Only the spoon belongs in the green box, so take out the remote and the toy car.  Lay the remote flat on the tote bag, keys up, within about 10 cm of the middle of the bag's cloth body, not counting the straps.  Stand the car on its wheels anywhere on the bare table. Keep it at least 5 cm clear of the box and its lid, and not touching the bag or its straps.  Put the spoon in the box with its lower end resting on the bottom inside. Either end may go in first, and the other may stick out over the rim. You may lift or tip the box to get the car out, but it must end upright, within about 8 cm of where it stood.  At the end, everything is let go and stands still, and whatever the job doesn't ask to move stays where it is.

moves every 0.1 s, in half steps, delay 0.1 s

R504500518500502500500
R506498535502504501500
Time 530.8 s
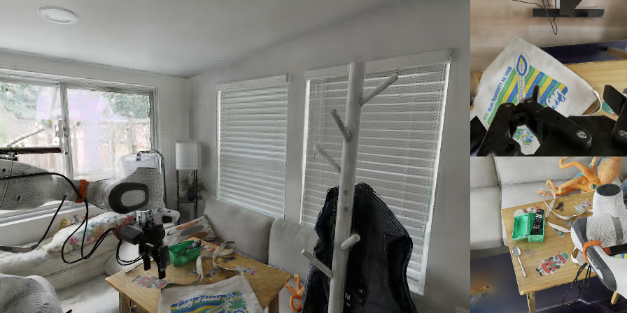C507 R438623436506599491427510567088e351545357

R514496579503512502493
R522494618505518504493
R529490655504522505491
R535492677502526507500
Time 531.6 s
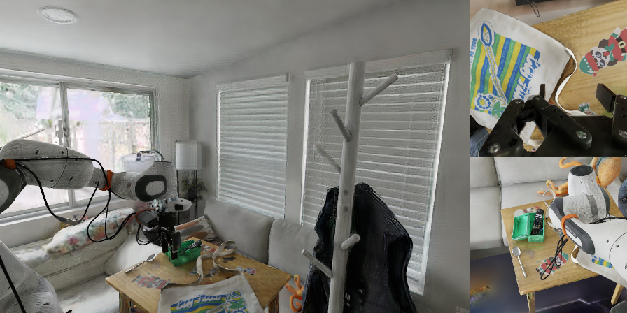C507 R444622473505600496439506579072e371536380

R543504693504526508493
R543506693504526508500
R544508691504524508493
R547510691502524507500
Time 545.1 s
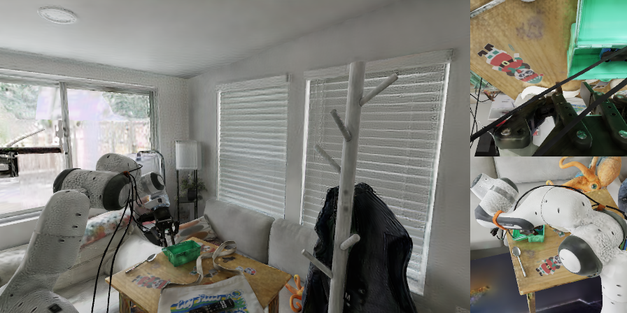C507 R432635515537581454580498560032e396550432

R503500510
R501502508
R499500504
hold
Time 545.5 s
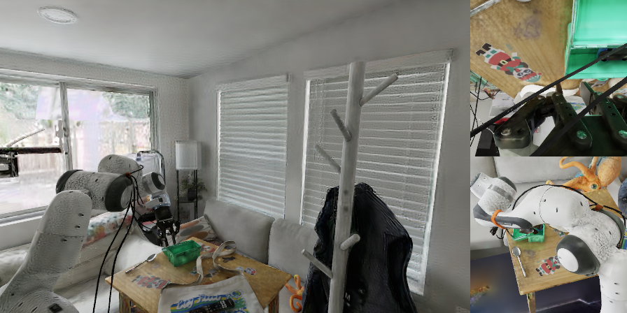C507 R432636516537580452580499560032e397552434

hold
R500496497
R500498497
R501498496
R501498496
R501498496
R501498496
R501498496
R501504496496498499500
R502508494491498495500
R503522492481498488500
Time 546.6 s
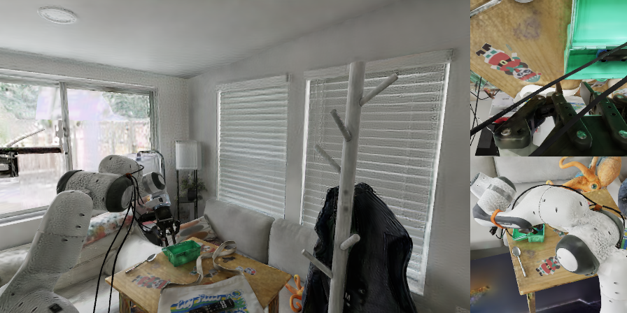C507 R433635516538579452580499560032e397553435

R502538494474500482500
R502554497472500481500
R503566502475502480500
R506562505484504485500
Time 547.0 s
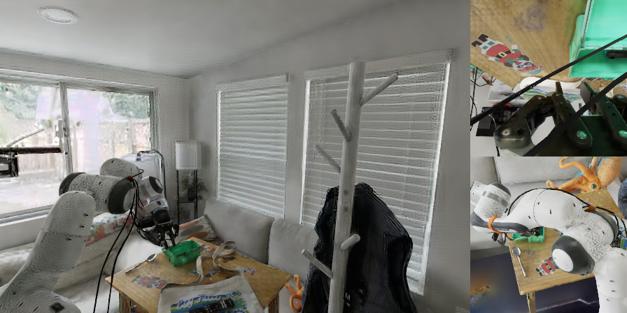C507 R433640513545569443578501563032e396556439

R509552505493506489500
R508534506498506493500
R508518506502506494500
R505510509504506495500
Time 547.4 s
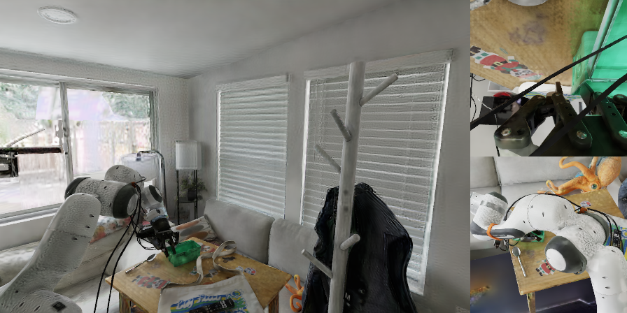C507 R434646512547564439578502562032e397560443

R503510510504504495500
R501510508504504495500
R501510508504504495500
R501510508504504495468
R501510508504504495468
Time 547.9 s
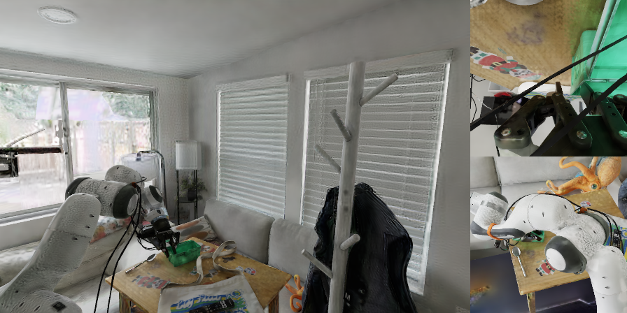C507 R434646512547564439579501562029e397560443

R501510508502504497471
R500510510502504497482
R500510510503502500492
R499510507
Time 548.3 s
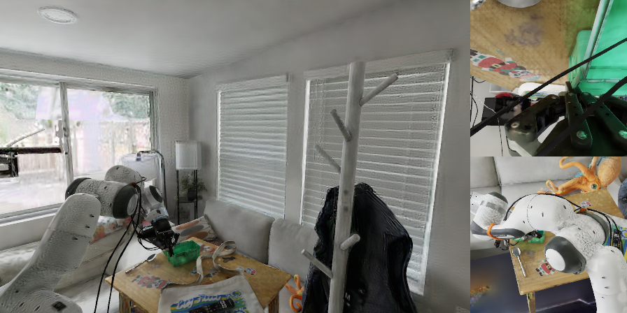C507 R434646512547564439580499561003e396560444

R499508504
R499508504
R499508504
R499508502
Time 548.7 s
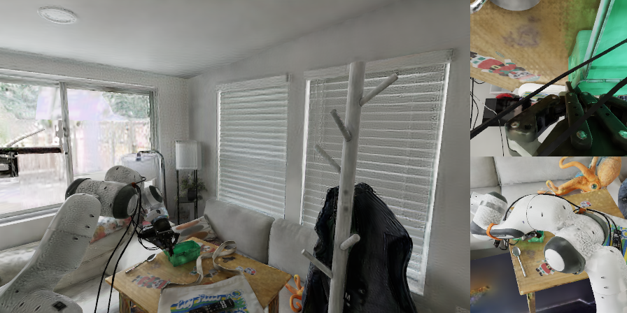C507 R434646513547564439580498560003e396561444

R499508502
R499508502
R497502500
R496494499
R480482487511496511497
R466470476519494518497e481430427
R438466452535488533497e470386365
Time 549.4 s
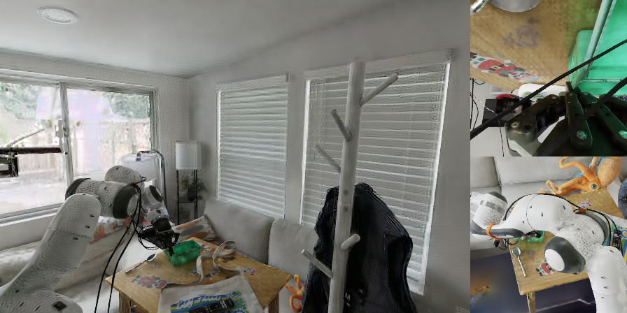C507 R434646514546567441580498560003e396558441

R418460423546484541497
R402462391552480548497
R398468365555478550497
R395478345553476549497
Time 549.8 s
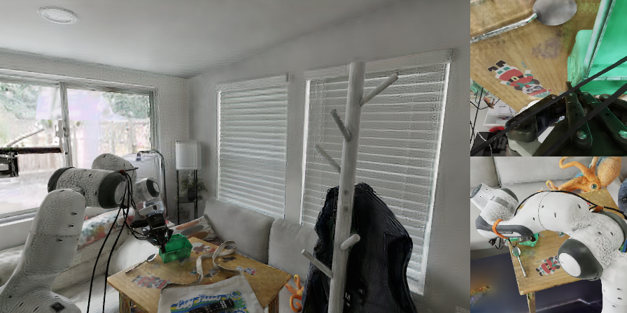C507 R420643512528589464576502565003e391545423

R402486335554478545497
R406494334555480543497
R411500337555482543497
R425506353555484543497
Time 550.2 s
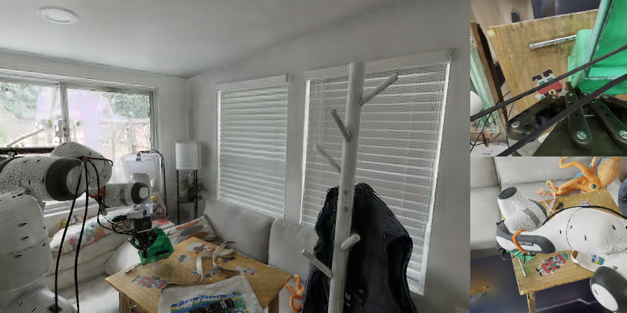C507 R404642497503600491569504573003e381535393

R435512368554486545497
R450520388553490546497
R460526405552492548497
R467530421550494549497
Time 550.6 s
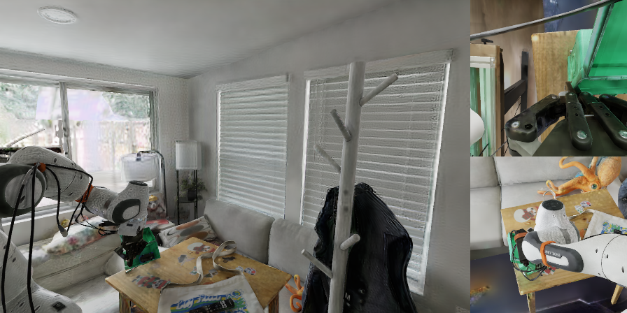C507 R397643485478596516564502577003e377536370

R470530431549494548497
R475524445546494548497e525526418
R476520453544496547497e528520441
R480512464541498545497
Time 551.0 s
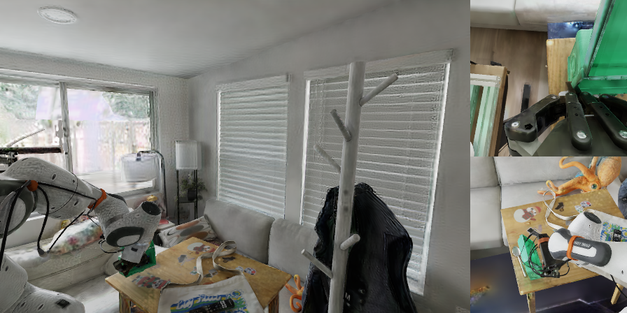C507 R396647478454581536563501578003e381538360

R481508470538498542497
R477504474535496540497
R474502478531494539497
R475500480529494538497
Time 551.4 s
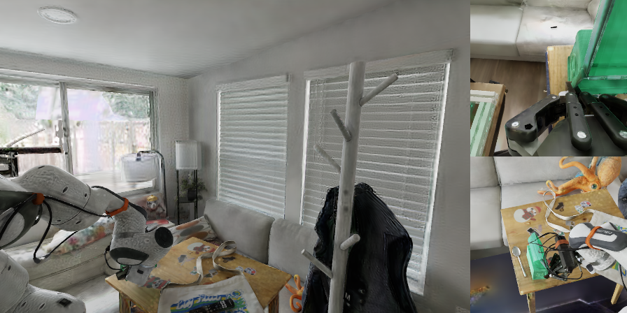C507 R398648476441564550564499577003e387538360

R475500480529494538497
R477498484529494538497
R479496488527494536497e533486569
R481494492522494530497e526488568
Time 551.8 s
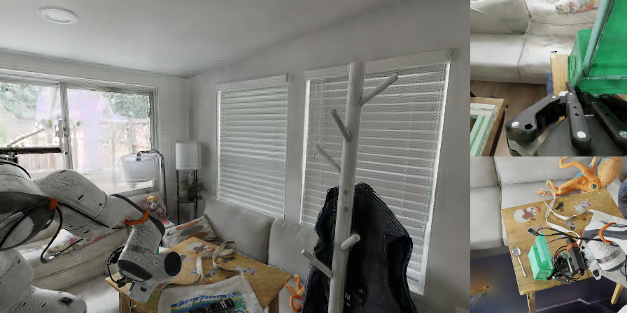C507 R399649474432545558564499577003e392537365

R479496494517492523497
R476494494511492516497
R472492496507494511497
R470488497505494509497
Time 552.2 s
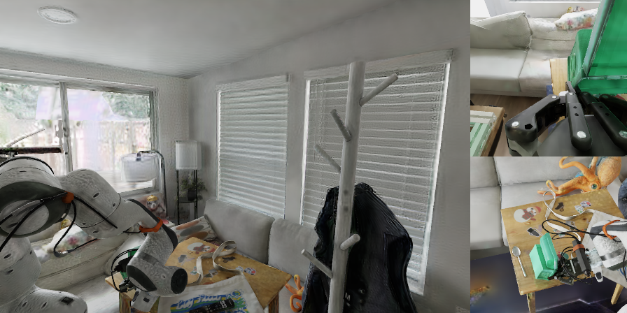C507 R400650474429538559564499577003e395536372

R468484495505494509497
R466482494505494509497
R474488495504496508497
R481492495504498505497
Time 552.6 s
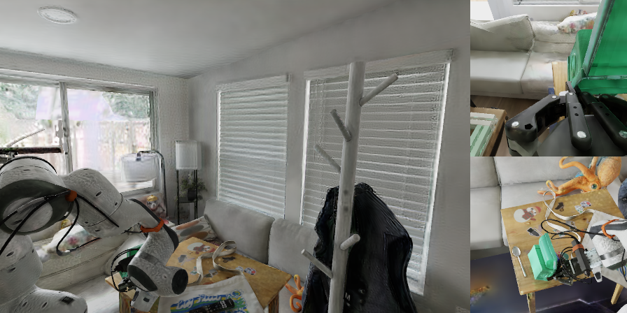C507 R398648474427535558562500578003e395536374

R486498495
R492500494
R495500496
hold
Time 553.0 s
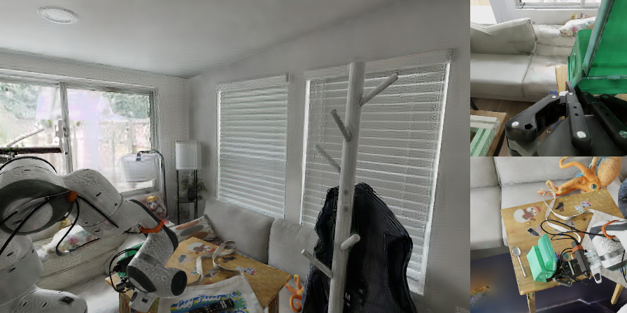C507 R396648473426534558562500579003e396536374

hold
hold
hold
hold
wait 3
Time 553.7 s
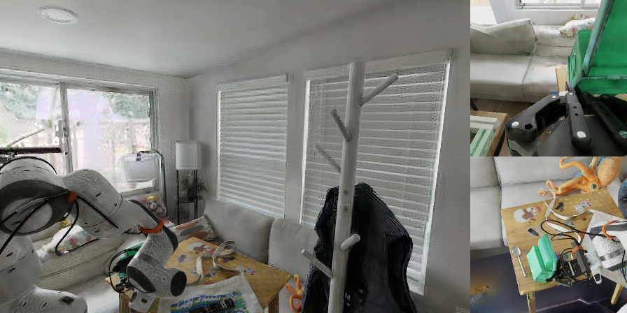C507 R396648473426533558562500579003e396536373

hold
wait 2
R500498500492502491497
R498494503486502482497
R492480504469500461497
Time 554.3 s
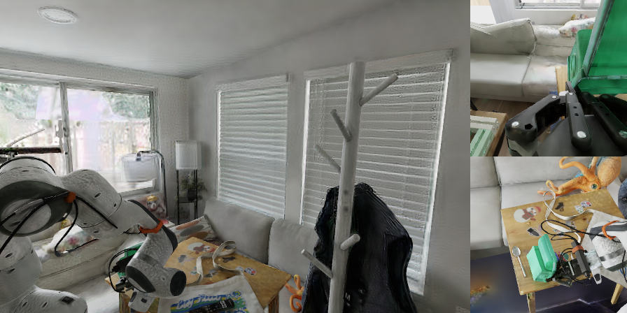C507 R396648474427536558562499578003e393536370

R486466505456500446497
R490450510447502431497
R496442515445506421497
R511448521441510416497
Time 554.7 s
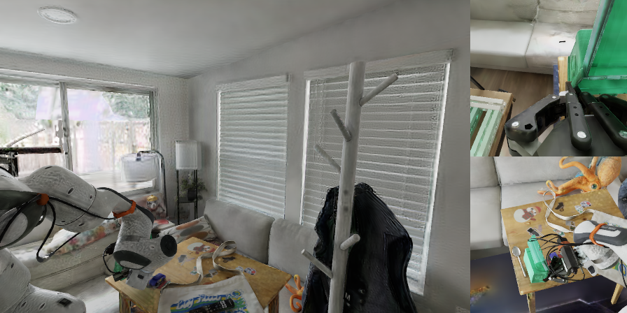C507 R393644475441569542559501581003e384539359

R525458530439512415497
R542466543435514417497
R553472556434514418497e450464633
R557476564429514422497
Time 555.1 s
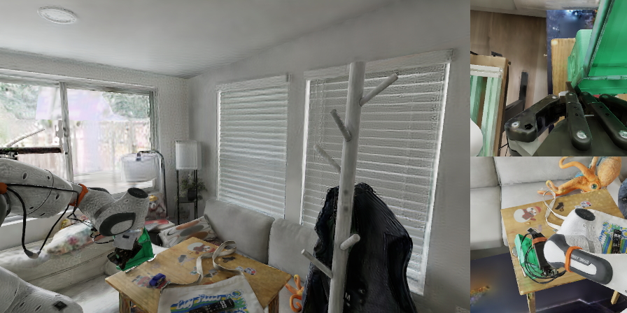C507 R396637478481596520563496577003e371540358

R559480574425514427497
R574490593426516432497
R588498612428520439497
R611512634431524446497
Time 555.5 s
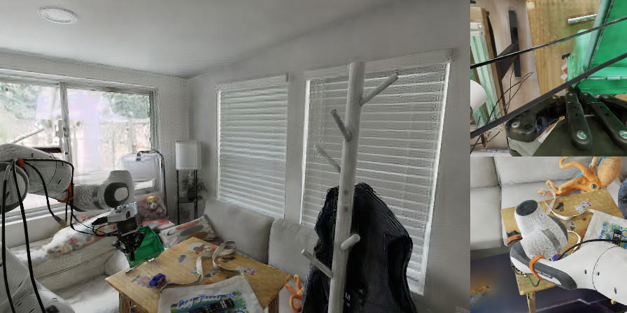C507 R406633484523596486567494574003e371536381

R626524651433528453497
R630538659436530458497
R626554664441530462497
R596572650455526473497
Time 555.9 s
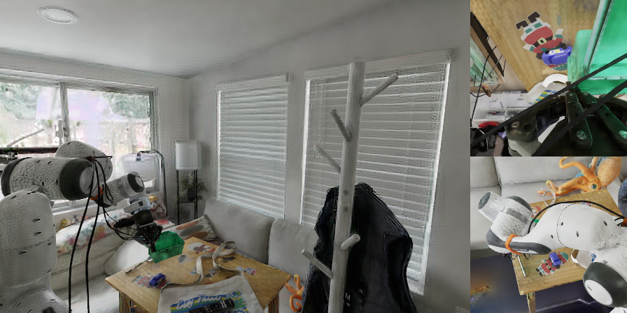C507 R426633496546576453574497568003e388541414

R567578638469522481497
R535564608486518489497
R511546567492512494497
R497528540495506496497
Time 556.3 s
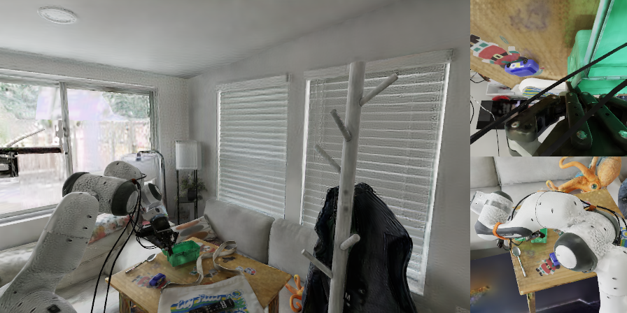C507 R435645510547566441579499561003e399556438

R490514525
R490512520
R492512517
R493512515497502500526
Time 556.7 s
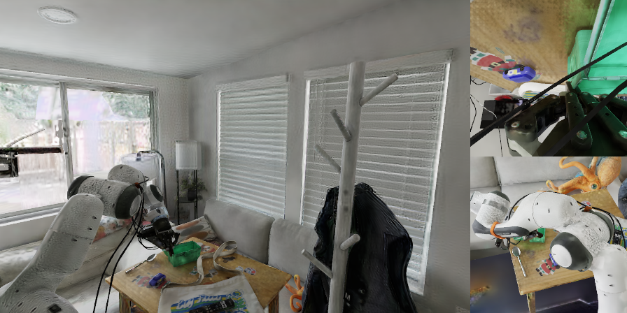C507 R435645511547565441579498561003e400559442

R496512515497502500526
R496512515497502500524
R497512510497500500514
R499508507
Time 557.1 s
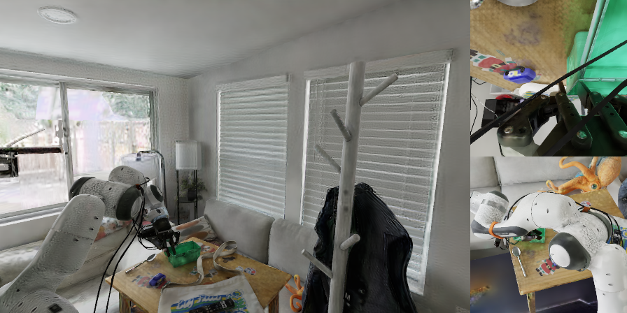C507 R434646513547565440580499560029e400561443

R500504503
hold
R501496498
R500494497
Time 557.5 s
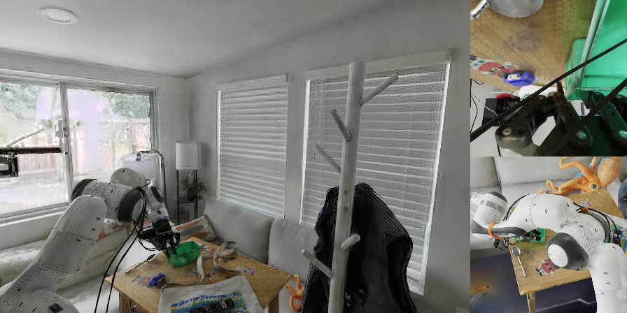C507 R434647513546564439580499560029e400562445

R500496497
R498496496
R498496496
R498486496506500505500
R498474496513500510500
R497448498530498523500
R494428498545496537500e490398386
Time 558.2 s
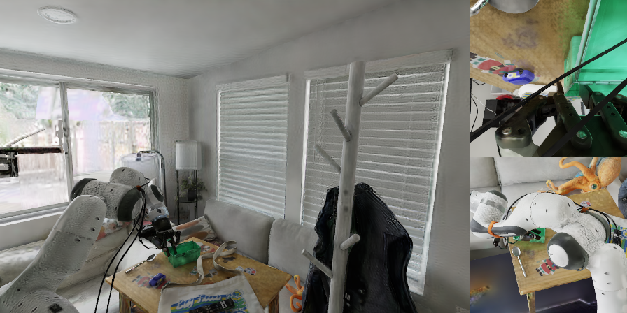C507 R434645515545568442580498559029e400559441

R489422491547476547500e477382353
R481422482546458548500
R465446473536434545500
R452472468527414544500
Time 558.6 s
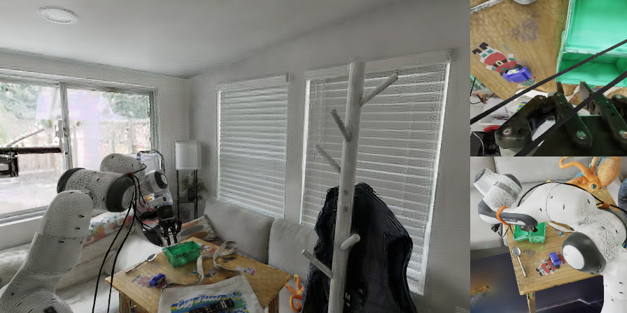C507 R433632519531589466571502571029e398547427

R443494466521402539500
R443502466519396538500
R445508467517394536500
R449508468517394533500
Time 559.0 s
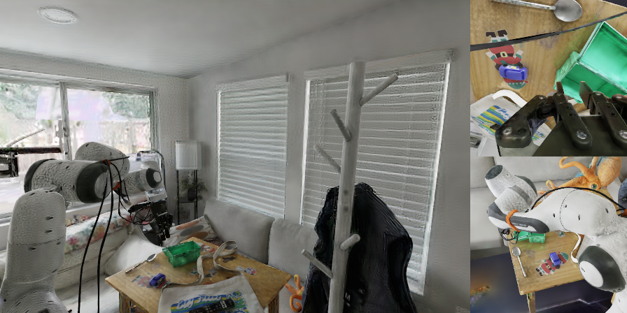C507 R423630518522597490526504596029e390538411

R452520470509392527500
R455532473504390524500
R453546476500388520500
R452554480496388518500
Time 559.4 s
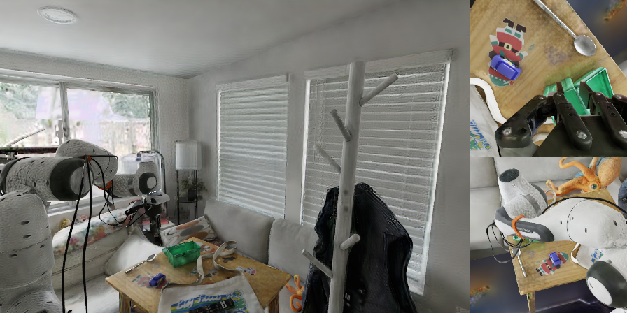C507 R415631516509600501470502595029e384536403

R453556486496392515500
R453554489496394515500
R462544491499414512500
R471538495500434510500
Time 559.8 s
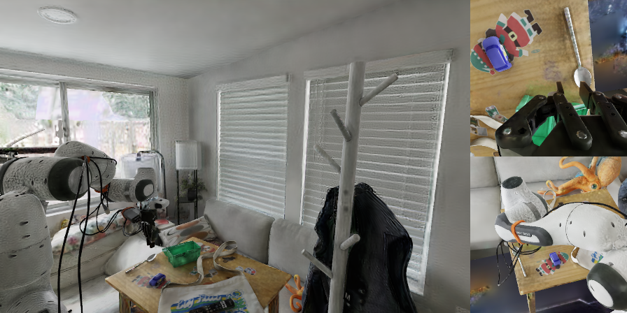C507 R407638514502600500426501567029e384536402

R485528496502460507500
R494522498502478504500
R501518498502490504500
R501514498
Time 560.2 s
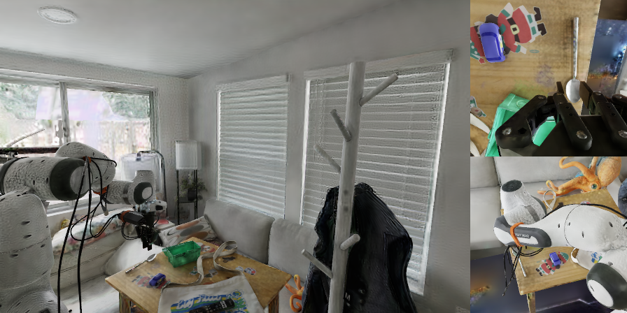C507 R405639514500600499416501554029e384536403

R503514500
R501514498
R501512498
R501510498
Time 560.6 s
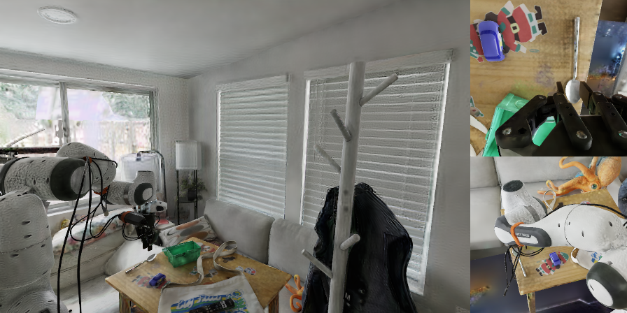C507 R405641514499600500415499553029e384536403

R501504498
hold
hold
hold
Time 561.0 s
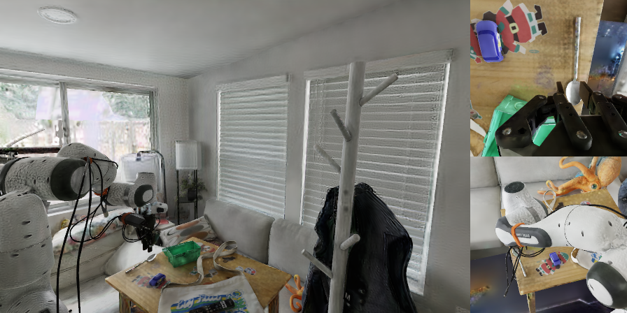C507 R405642514498600500415499553029e384536403

R496506499
R488514499
R477536497
R465556496
R462568496
R467574497498500499500
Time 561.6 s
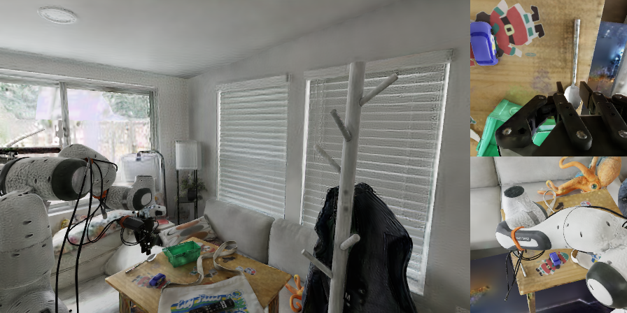C507 R402647513498600500414498551029e385536404

R478564498
R489552501
R498534503498504496500
R500522503499504494500
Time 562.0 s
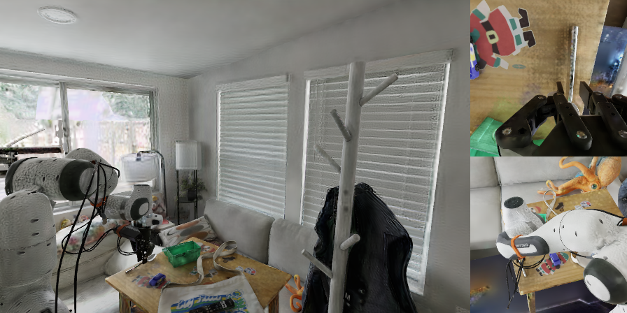C507 R399656512496600500414497550029e386537407

R500512503499506494500
R500508503499506494500
R500504503499504494500
R500504503499504494500
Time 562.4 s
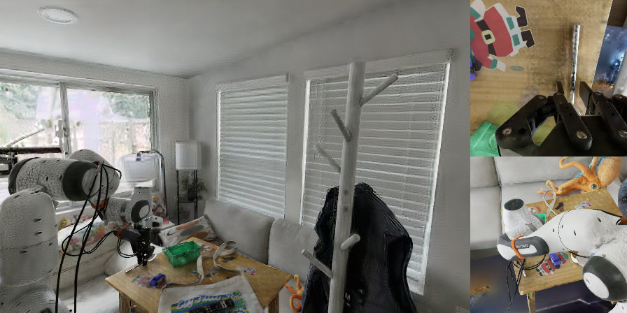C507 R400657512496600500414497551029e387537408

R499504502499504494471
R499504502499504494471
R499504502500504497474
R499502502500502497485
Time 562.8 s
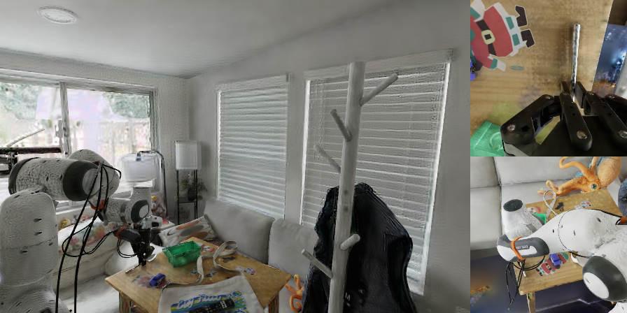C507 R399658513498600500414498552006e387537408

R500500500500502500493
R500500500500500500494
R500500500500500500494
hold
